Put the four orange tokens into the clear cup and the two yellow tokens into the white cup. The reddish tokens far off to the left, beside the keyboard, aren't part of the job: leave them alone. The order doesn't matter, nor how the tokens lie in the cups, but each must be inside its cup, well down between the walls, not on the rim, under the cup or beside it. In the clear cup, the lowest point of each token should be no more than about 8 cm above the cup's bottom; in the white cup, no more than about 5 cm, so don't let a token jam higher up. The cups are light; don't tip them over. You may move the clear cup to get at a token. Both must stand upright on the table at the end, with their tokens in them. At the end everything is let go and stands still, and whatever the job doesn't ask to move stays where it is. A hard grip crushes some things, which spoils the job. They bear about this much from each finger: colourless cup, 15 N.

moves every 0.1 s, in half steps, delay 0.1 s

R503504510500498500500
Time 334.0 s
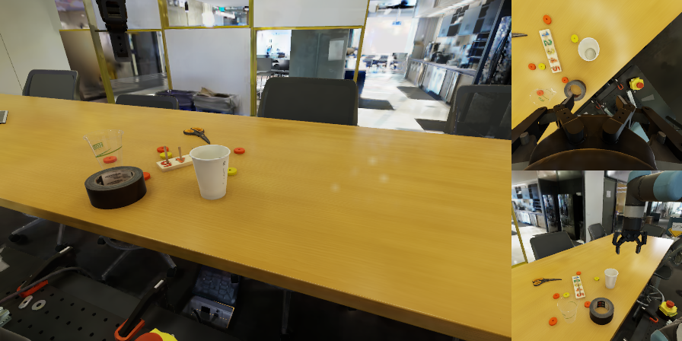C526 R446505360500600500546500411085

R513516541500490500500
R522534585500478500500
R524558631500466500500
R516584666500458500500
R496612690499452502500
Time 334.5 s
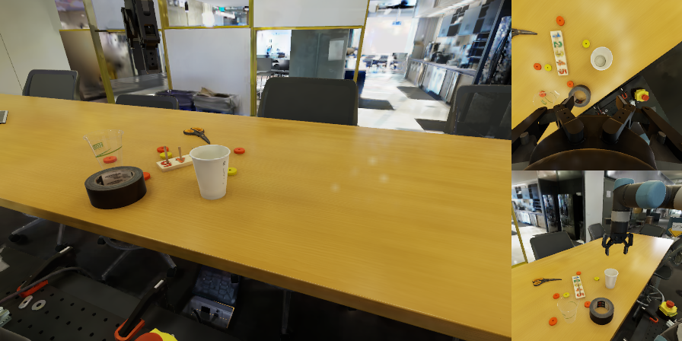C526 R450512377500600500558500419085

R472638703499448502500
R445660699498448499500
R423672685498450499500
R408670656500454500500
R406656623499460502500
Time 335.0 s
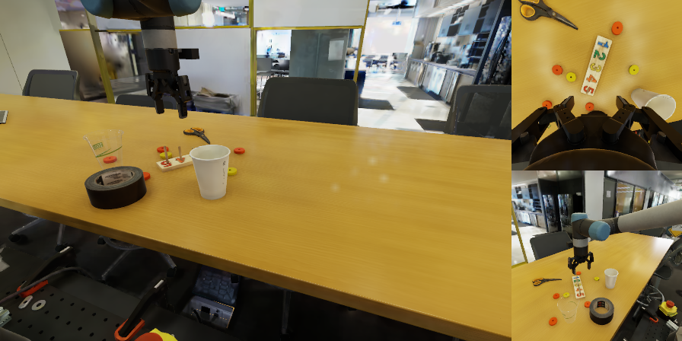C526 R440545421500600500585500448085

R417628587500468500500
R443584551498480499500
R473538520500492500500
R492510504
hold
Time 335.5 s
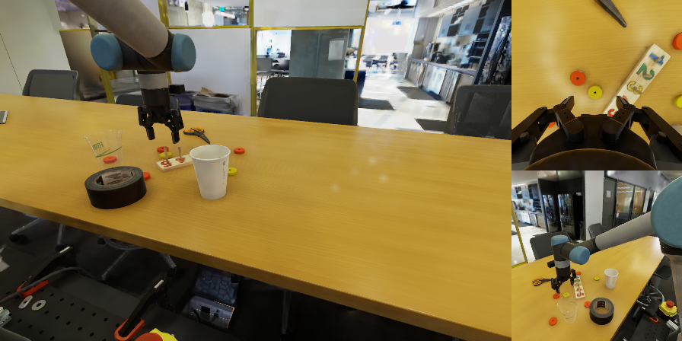C526 R427566437500600500593500464085

hold
hold
R499514497498500499462
R498526499498500499462
R500534500500500500465
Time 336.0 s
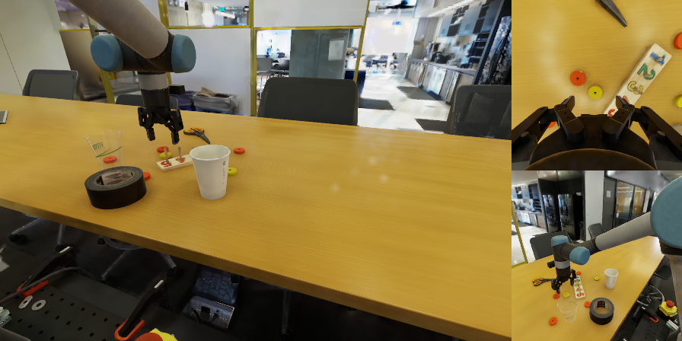C526 R427568437500600500593500464075

R500536500499500502479
R498536499499500502494
R498538499
R501526498
R501516498
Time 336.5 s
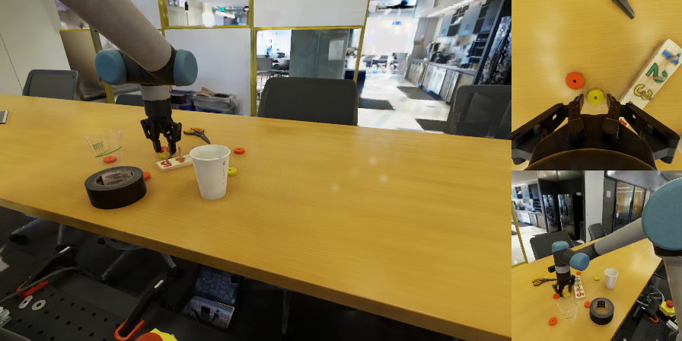C526 R427575437500600500593500464047

R499506497
R499506497
R499506497
R501504498500500500460
R501502498500500500460
R501502498500500500460
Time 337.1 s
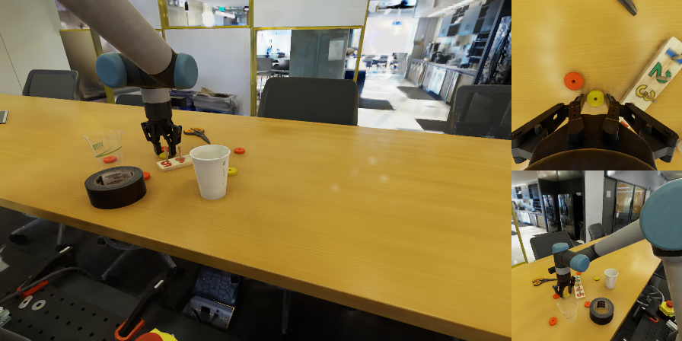C526 R427576437500600500593500464039

R500500500500500500466
R500480500500500500466
R501462498500500500466
R519430477
R537412456
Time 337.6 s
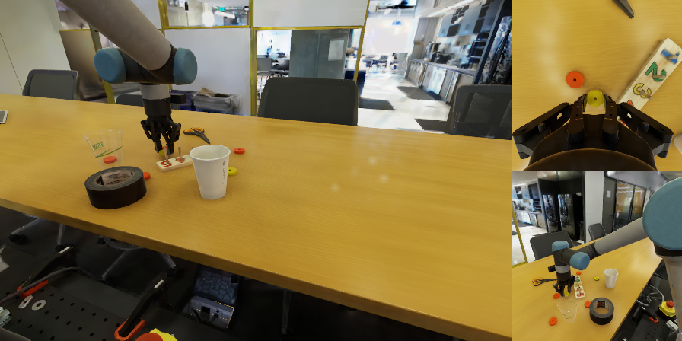C526 R427572436500600500593500464034

R554398439
R557402438
R558404434
R558404434
R537438456
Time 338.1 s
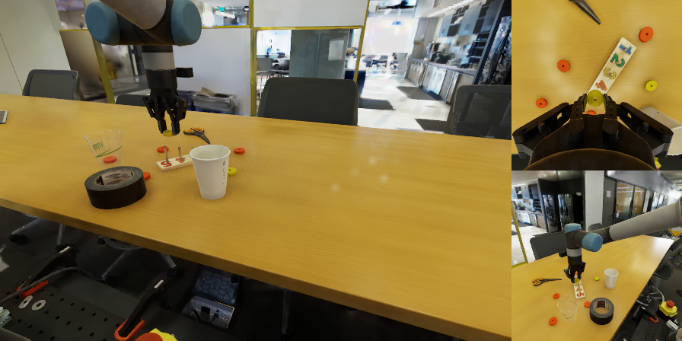C526 R438551423500600500593500464034

R517472483
hold
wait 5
R525496479
R584494429
R642492363
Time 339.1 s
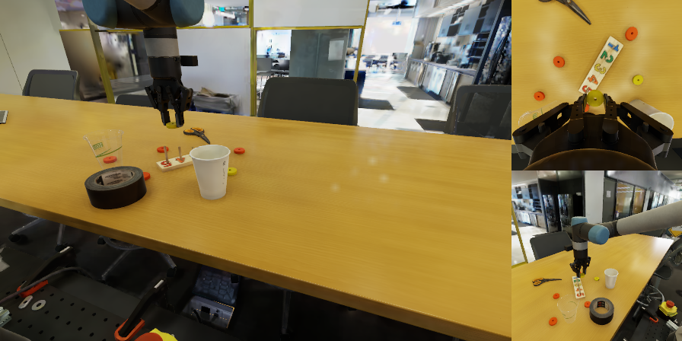C526 R445546417500600500593500464034

R665496318
R638502317
R589506364
R537504435
R506502483
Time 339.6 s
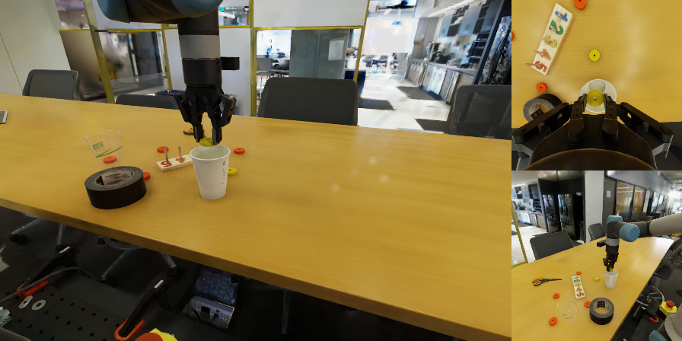C526 R473545383500600500593500464034

hold
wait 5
R500512500
R500524500
R500534500
R500534500
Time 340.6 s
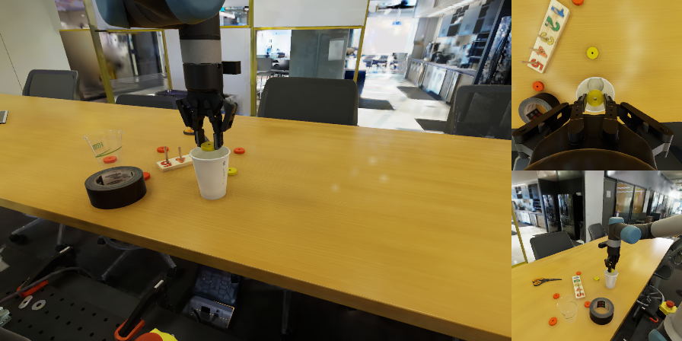C526 R473548382500600500593500464034

R500536500
R500530500
R500520500
R500508500
R500504500498500499514
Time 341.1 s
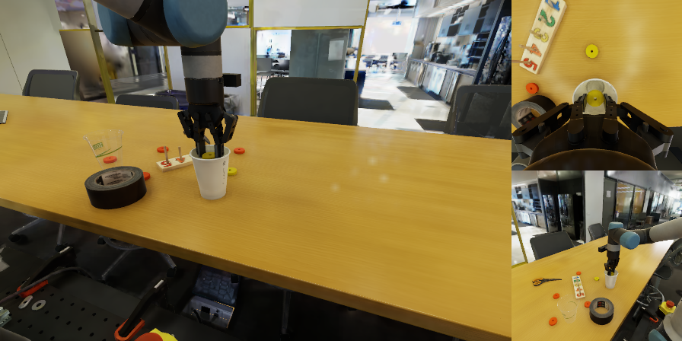C526 R474554382500600501593500464034

R500504500498500499506
R500470500500500500506
R500434500
R511416538500512500507
R523424577500524500507
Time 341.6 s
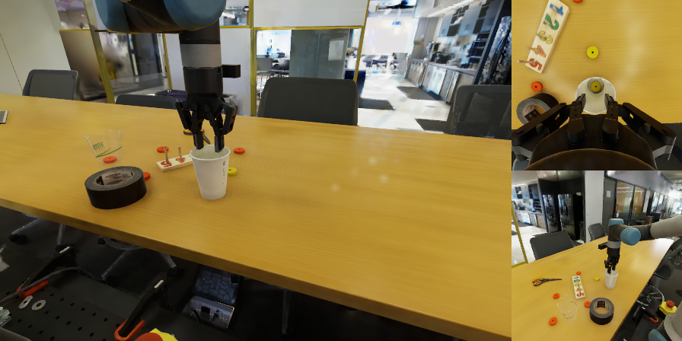C526 R473547382500600500593500464040

R520456567500520500507
R509480527500508500500
R500500500
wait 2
R512534526
R527616576
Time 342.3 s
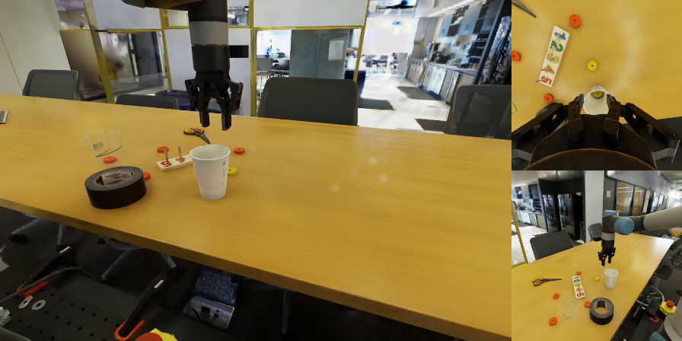C526 R476540392500600500589500455048

R534696615
R523690600
R507604550
R500528513
hold
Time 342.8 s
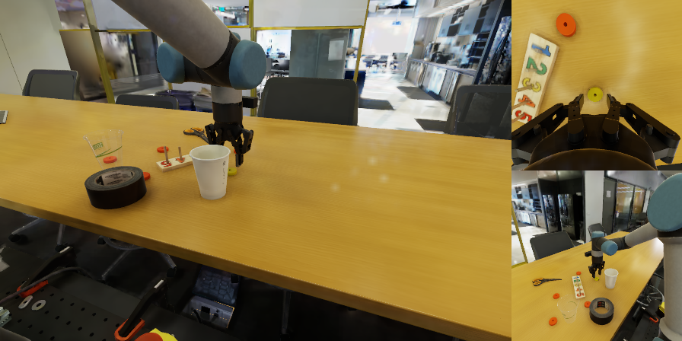C526 R481570409500600500589500455048

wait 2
R500512500
R500524500
R500534500
R500532500
R498522499
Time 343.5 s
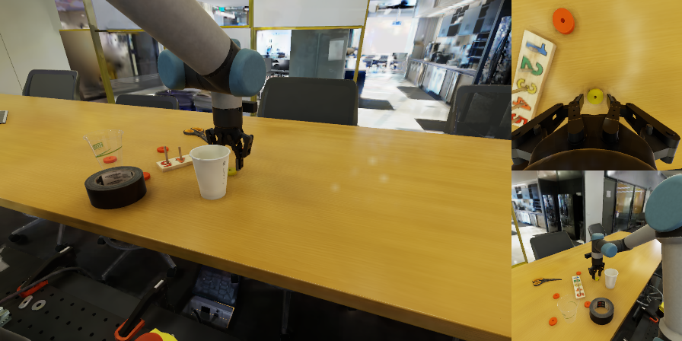C526 R481574409500600500589500455048

R499512497
R499504497
R501504498
R500504500500500500460
R500502500500500500460
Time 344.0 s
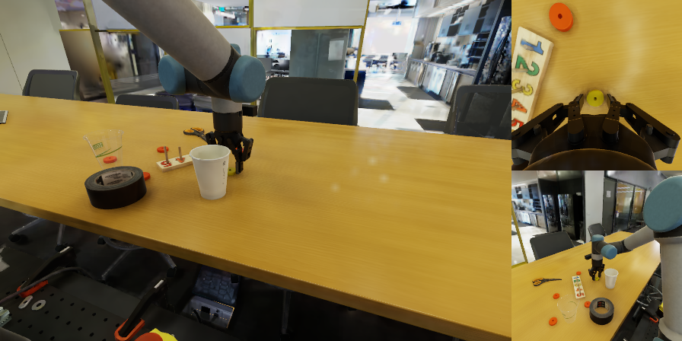C526 R481576409500600500589500455046

R500500500500500500460
R499500497500500500466
R500482500500500500466
R500462500500500500466
R500424500
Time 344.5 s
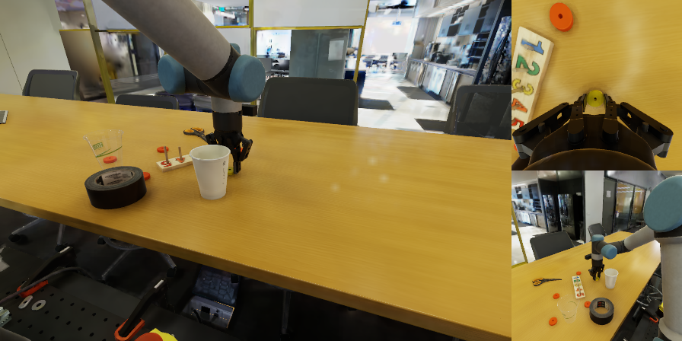C526 R481575409500600500589500455034

R500400500
R499386491
R497390480
R488406451
R483418430
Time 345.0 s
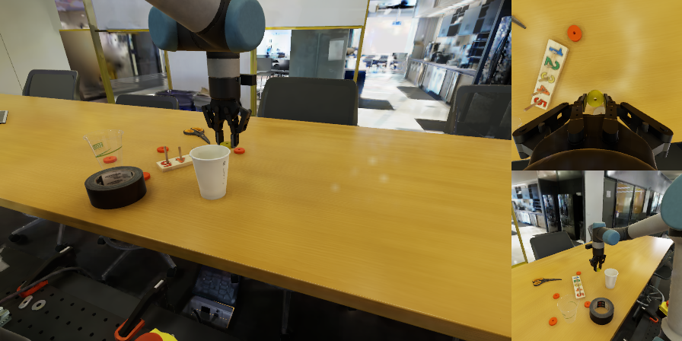C526 R480554406500600500589500455034

R479432413
R478434411
R476438410
R476438410
R485460443
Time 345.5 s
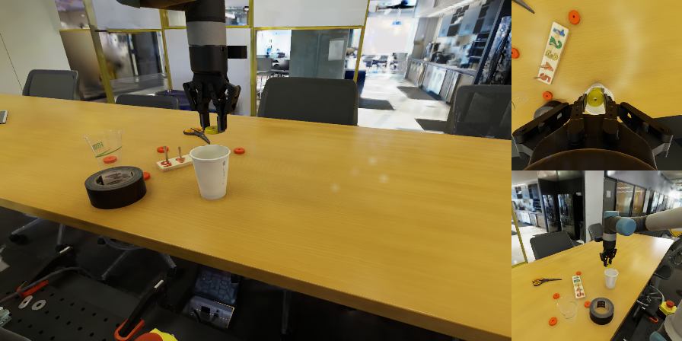C526 R475538387500600500589500455034

R494482475
hold
hold
R500510500
R500522500
R500532500
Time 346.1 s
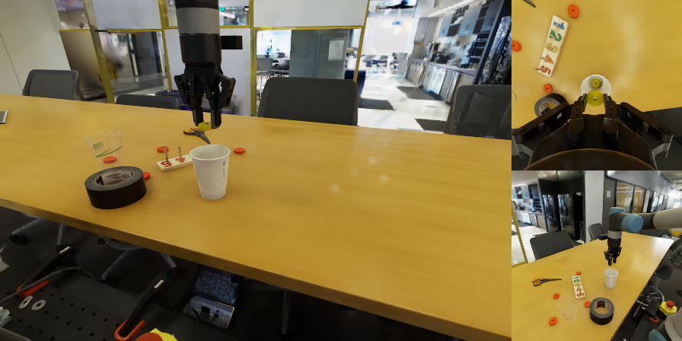C526 R473536382500600500589500455034

R502532501
R500526500
R500528500
R501530498
R500534500
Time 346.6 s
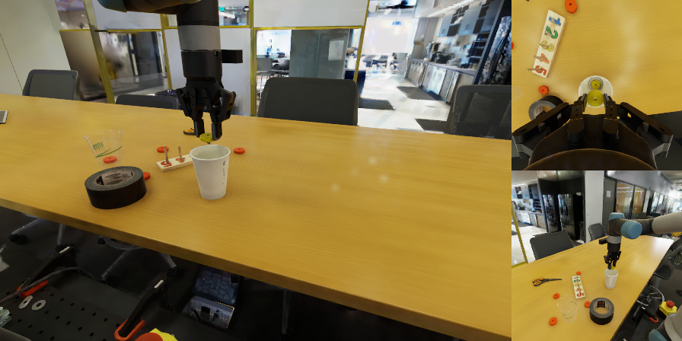C526 R473543382500600500589500455034

R500534500
R500534500
R500532500
R500530500
R500528500
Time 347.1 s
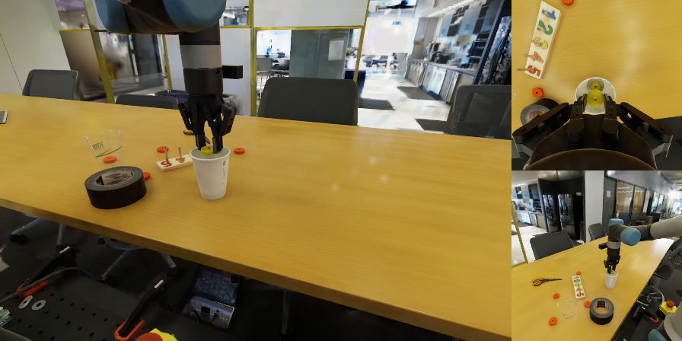C526 R473550382500600500589500455034

R500526500
R500516500
R500508500
R500504500
R500504500500500500514
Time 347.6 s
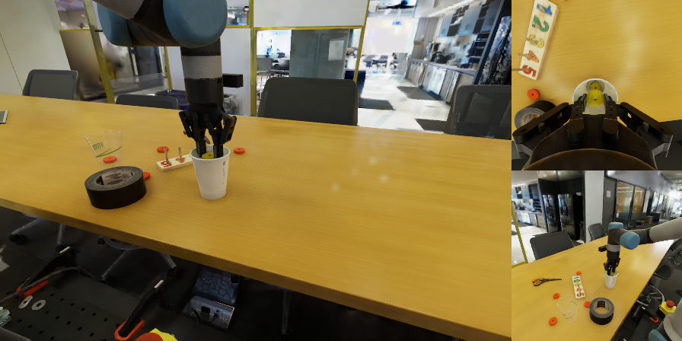C526 R473554382500600500589500455034

R500504500500500500506
R500468500500500500506
R500432500
R502440501
R502472501
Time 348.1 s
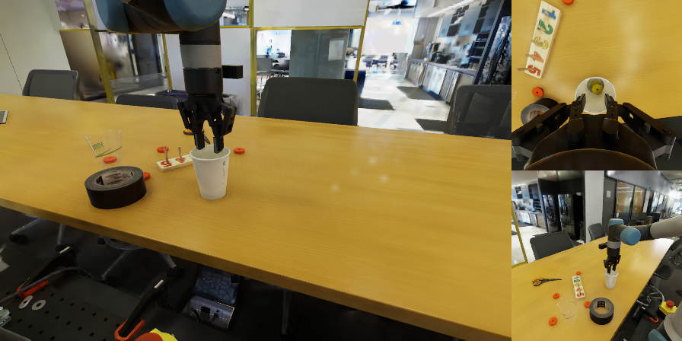C526 R473548382500600500589500455040

hold
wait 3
R508498514
R523500553
R541510607
R552526658
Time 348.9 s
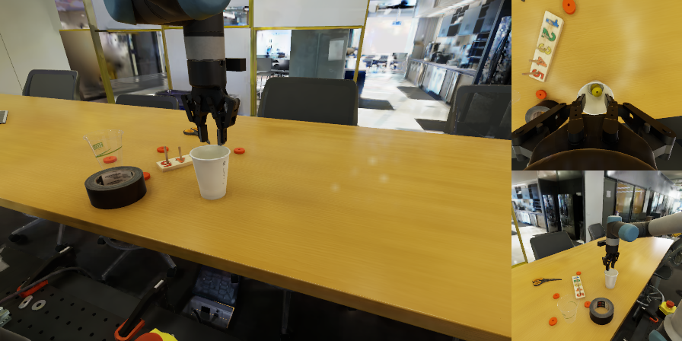C526 R476546387500600500589500455040

R552548694
R541572711
R524592711
R508602691
R495594652
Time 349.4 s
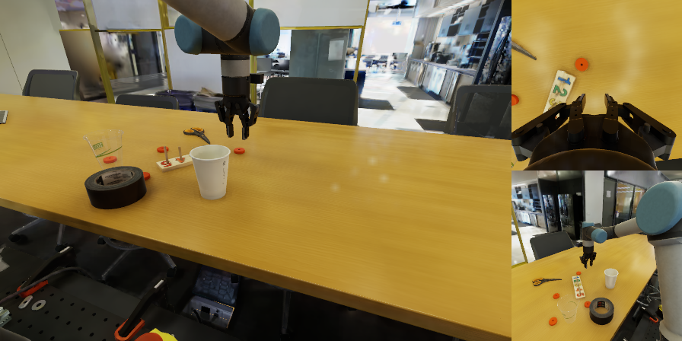C526 R486560431500600500589500455040

R490568596
R493534542
R496510511
hold
hold
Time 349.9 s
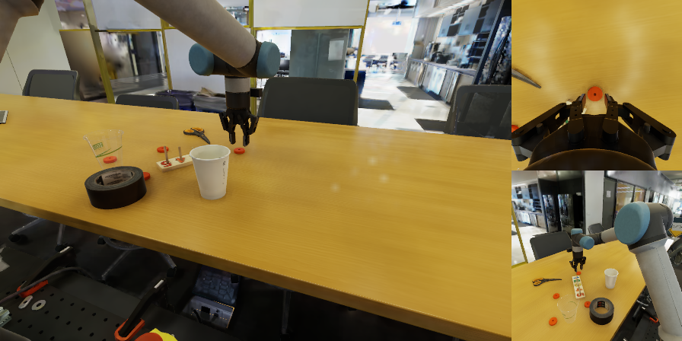C526 R485570448500600500589500455040

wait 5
R500512500500500500508
R500524500500500500508
R500534500500500500507
R500534500
R499522497
R499512497
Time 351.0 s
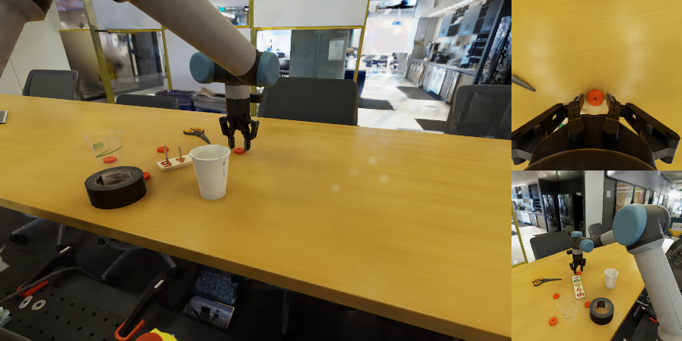C526 R485575448500600501589500455047

R497504497
R499504497
R499502497499500502460
R499500497499500502460
R500500500500500500460
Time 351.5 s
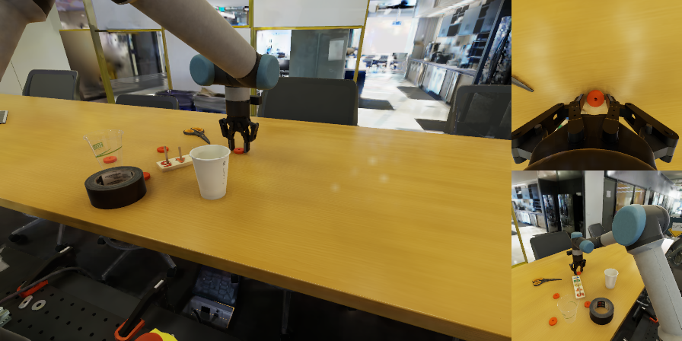C526 R485576448500600500589500455039

R500500500500500500466
R501480498500500500466
R499462497497500501466
R474430488
R450412479
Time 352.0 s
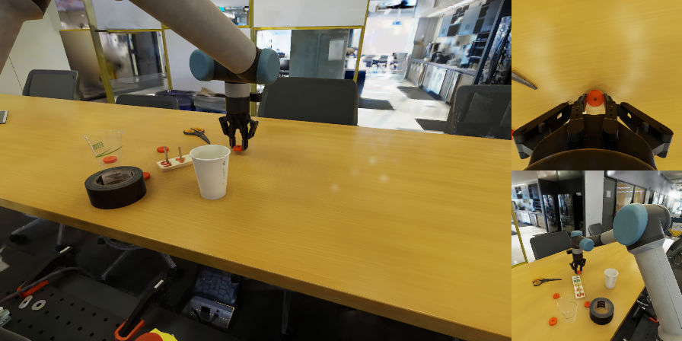C526 R484573447499600499589500455034

R426398470
R422402469
R418404468
R421404466
R448436479
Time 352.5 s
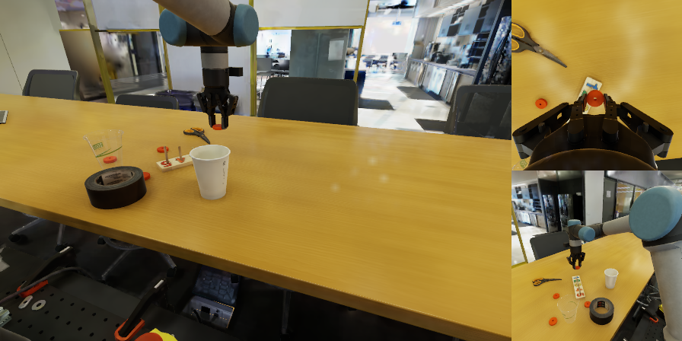C526 R468552441499600499589500455034

R477470492
R498496499
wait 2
R499496502
hold
R455494494
R345490468
R224490421
